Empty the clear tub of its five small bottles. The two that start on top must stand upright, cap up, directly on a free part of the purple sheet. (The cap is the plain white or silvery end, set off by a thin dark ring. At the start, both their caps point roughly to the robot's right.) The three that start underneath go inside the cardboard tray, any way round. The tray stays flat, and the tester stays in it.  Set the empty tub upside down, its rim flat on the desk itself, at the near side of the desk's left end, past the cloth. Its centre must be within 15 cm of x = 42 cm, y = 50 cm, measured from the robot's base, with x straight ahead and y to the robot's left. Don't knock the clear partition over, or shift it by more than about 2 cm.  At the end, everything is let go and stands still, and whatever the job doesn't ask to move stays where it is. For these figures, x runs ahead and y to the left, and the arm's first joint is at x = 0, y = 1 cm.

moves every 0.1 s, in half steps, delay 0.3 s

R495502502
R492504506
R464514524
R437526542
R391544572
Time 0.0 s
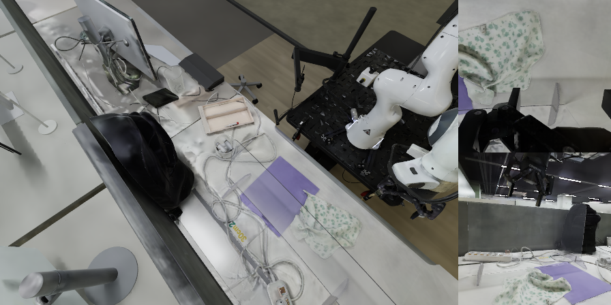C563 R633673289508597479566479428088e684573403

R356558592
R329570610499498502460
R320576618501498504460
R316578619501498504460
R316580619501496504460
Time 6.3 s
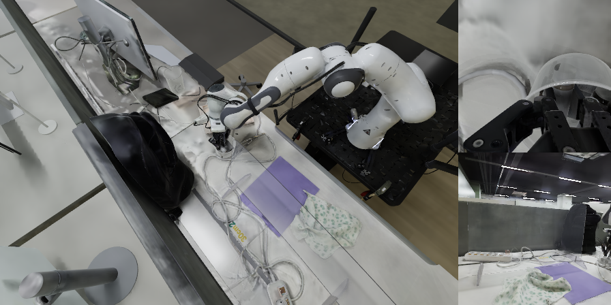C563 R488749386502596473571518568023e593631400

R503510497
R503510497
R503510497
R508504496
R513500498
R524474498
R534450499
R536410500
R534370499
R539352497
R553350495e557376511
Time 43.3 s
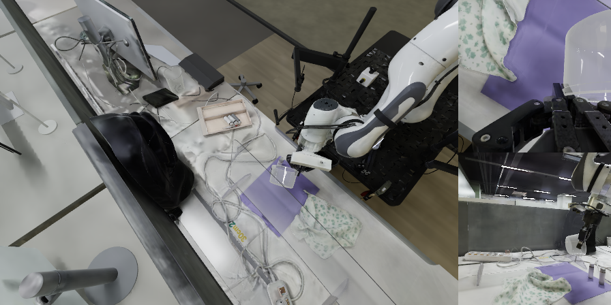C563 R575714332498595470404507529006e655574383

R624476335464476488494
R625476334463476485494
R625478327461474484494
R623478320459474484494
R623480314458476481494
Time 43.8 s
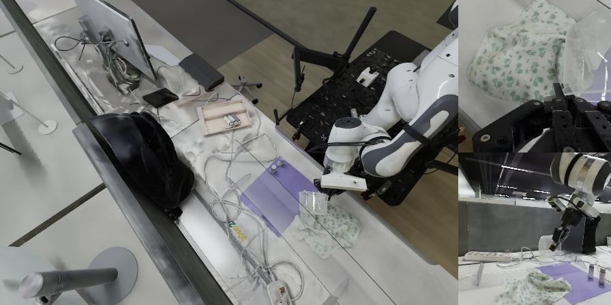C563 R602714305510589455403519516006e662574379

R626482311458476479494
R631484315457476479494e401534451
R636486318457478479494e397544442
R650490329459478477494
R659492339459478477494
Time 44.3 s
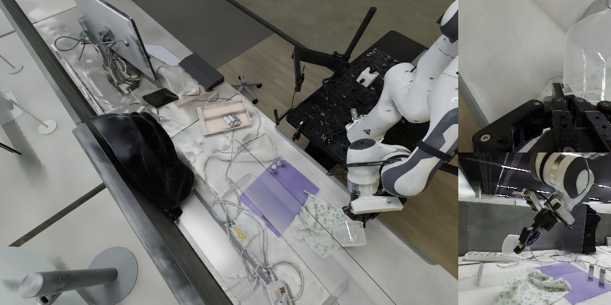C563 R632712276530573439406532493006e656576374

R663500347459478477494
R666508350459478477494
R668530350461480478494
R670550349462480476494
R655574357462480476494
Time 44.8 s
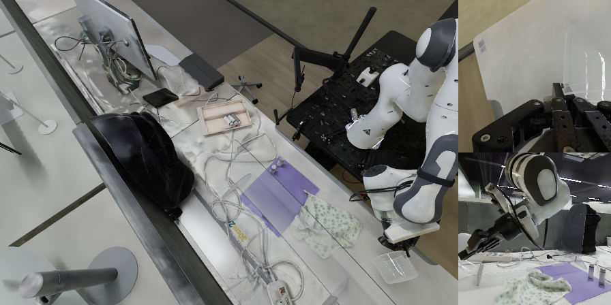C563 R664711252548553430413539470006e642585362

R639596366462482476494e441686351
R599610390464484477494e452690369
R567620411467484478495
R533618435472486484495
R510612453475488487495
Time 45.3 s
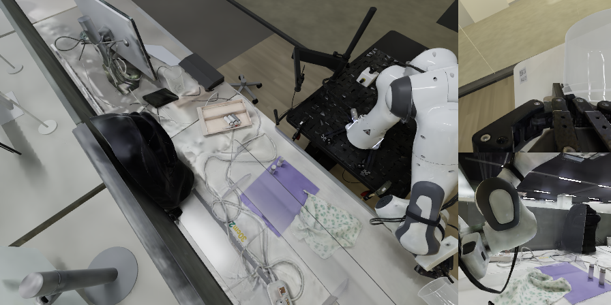C563 R693717234564530429424540449006e631604345

R500596464482492492495
R499582472489492494495
R503562478494494498495
R506548481496494501495
R508536484497494503495
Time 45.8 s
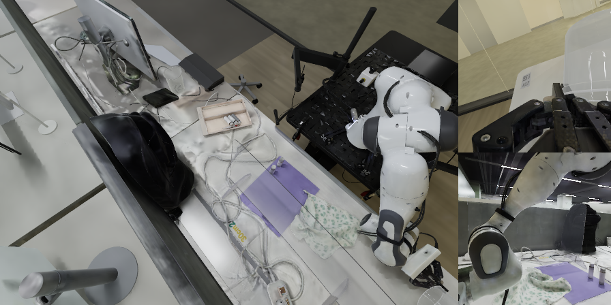C563 R699735227570512430432539438006e625628332

R508530488497494503495
R505526491499494502495
R504524493499494502495
R504522493499494502495
R506522496499494502495
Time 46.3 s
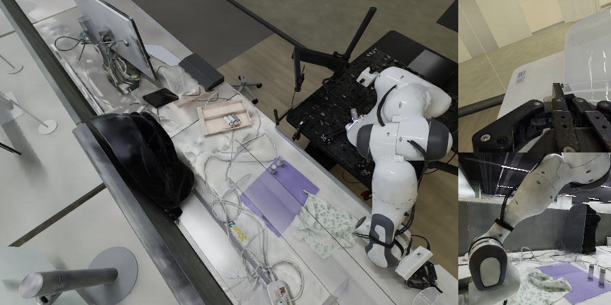C563 R699740225570510430432538437006e625636330

R506522496499494502495
R506520496499494502495
R506518494
R504512495
R501506496
hold
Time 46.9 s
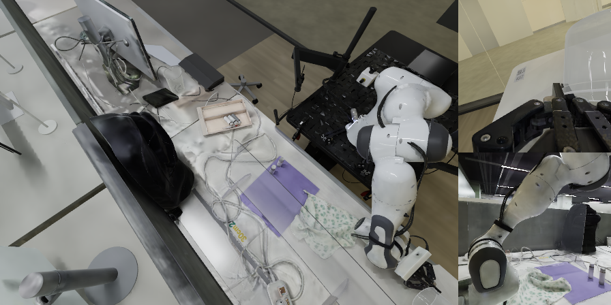C563 R699742225571510431432537436005e625637330

hold
hold
hold
hold
hold
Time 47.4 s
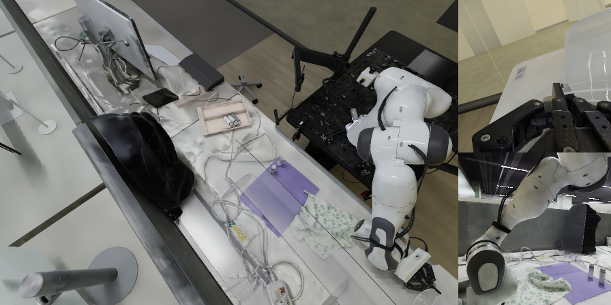C563 R700743224572510431433537435005e626638329

R499502504502500501530
R499502504502500501530
R499500504502500501528
R501498503500498500517
R503502503501498504508
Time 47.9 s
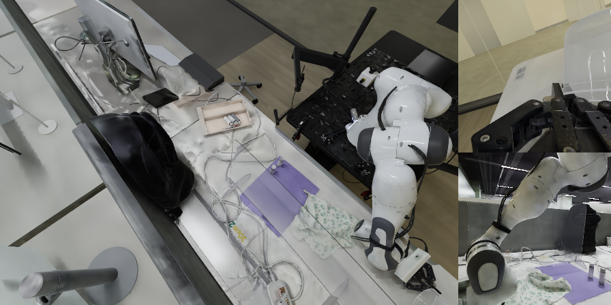C563 R700743224572510431433538436012e626638329

R501506504501498509500
R498518506504498518500
R495528509508498526500
R492532510507496536500
R490530511507494542500
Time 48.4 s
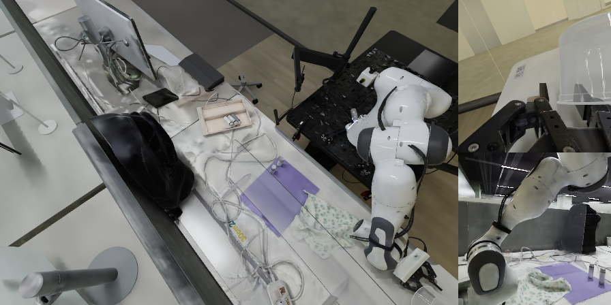C563 R699744225572512432433538436035e626638328

R490526511505494546500
R488524511505494546500
R489518513504494544500
R488514517503494539500
R485508518503494533500
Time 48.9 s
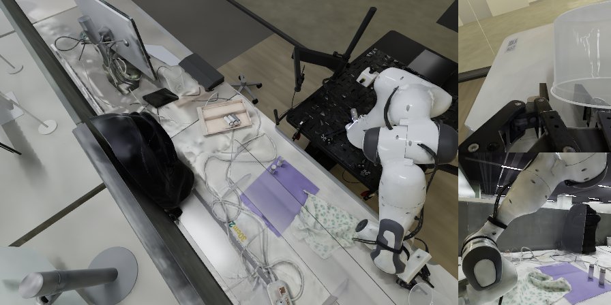C563 R697751226570530435429527435035e630634327

R484506522503496528500
R480502527502498520500
R479500531500498513500
R475498536499500510500
R472498539499500508500
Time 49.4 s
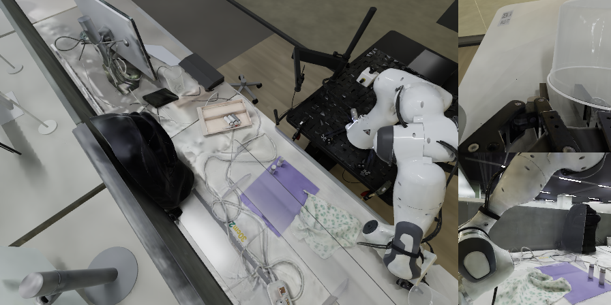C563 R695754227567543439428516433035e634629326

R469494542
R465492545
R464486549
R464480549
R469450547
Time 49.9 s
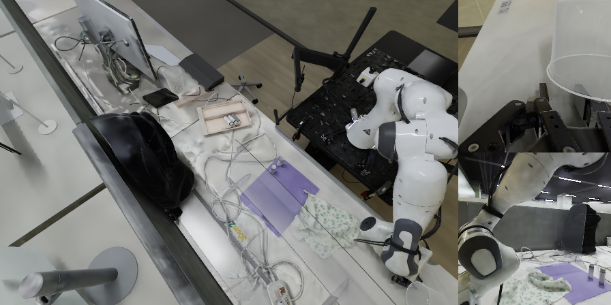C563 R691755231565545439428514433035e634627327

R477420543
R485380537496496501540
R492350535496496501540
R499348534498496499540
R503356535500496500540
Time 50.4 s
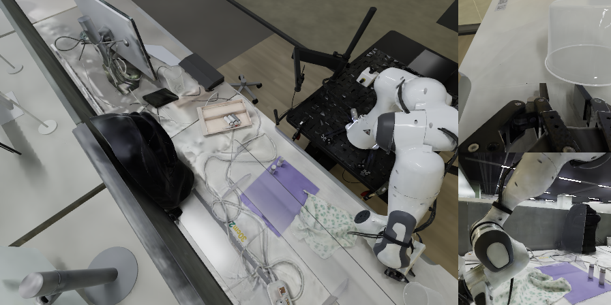C563 R683749236564546438426513434038e632619333

R505396534502496501530
R508430532500496500521
R509462529500496500511
R508480526
R508488520
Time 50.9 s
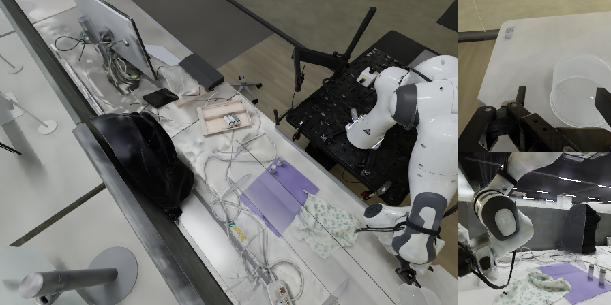C563 R682728237564546438426512433082e635604341

R507488517
R506486513
R506486513
R505488510
R504490508
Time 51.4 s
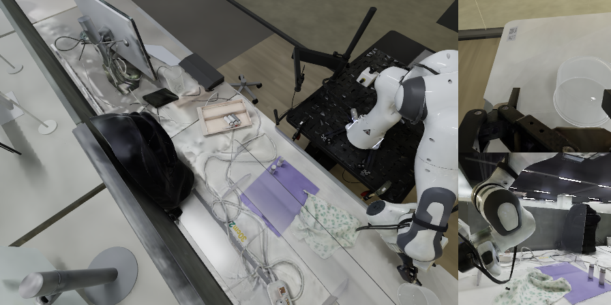C563 R682726239564546439427512433088e637601343

R502492505
R501496503
hold
hold
hold
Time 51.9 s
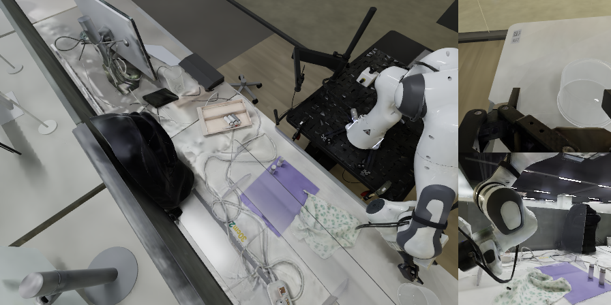C563 R683725240565545439428513432088e636600344

hold
hold
hold
hold
hold
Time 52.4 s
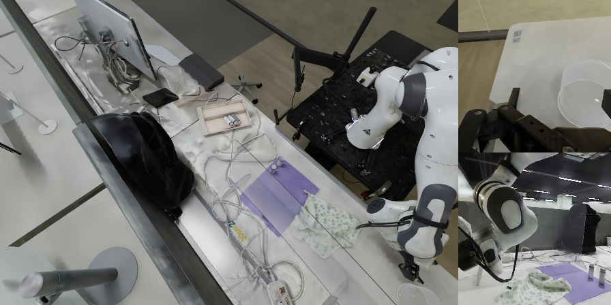C563 R683724240565545439428513432088e637599345

hold
hold
hold
hold
hold
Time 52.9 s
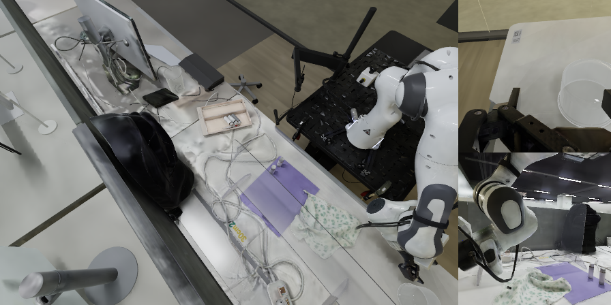C563 R683724240565545439428513432088e637599345

hold
hold
hold
hold
hold
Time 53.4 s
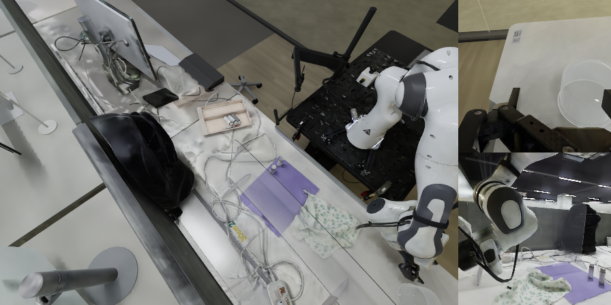C563 R683724240565545439428513432088e637599345

done
